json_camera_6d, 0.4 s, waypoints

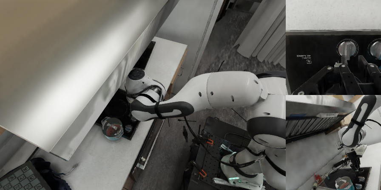R -50 106 891, -7 56 83, -41 74 -53, 26. Camera 1065, 0 -56 -83
{"arm": {"position": [-0.050, 0.106, 0.891], "rotation": [0.909, 0.376, -0.179, -0.411, 0.741, -0.531], "gripper": 0.026}}

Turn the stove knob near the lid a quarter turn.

{"arm": {"position": [-0.052, 0.131, 0.930], "rotation": [0.909, 0.376, -0.181, -0.412, 0.742, -0.529], "gripper": 0.025}}
